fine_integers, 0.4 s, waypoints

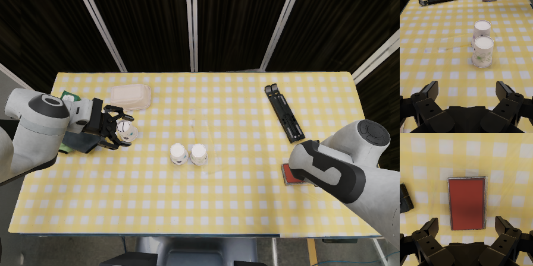R 432 -379 89, -1 0 -100, -99 -14 1, 85. L 500 250 149, 8 -72 -69, -100 -8 -4, 85. Camera 224 -20 867, 37 4 -93, 7 -100 -1
43172,-37876,8926,23698,-20589,-78,8489,49979,25028,14942,18215,-17154,8092,8463

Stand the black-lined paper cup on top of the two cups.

43152,-37836,8816,23677,-20603,-57,8500,54712,34204,11942,18092,-17228,7373,8455
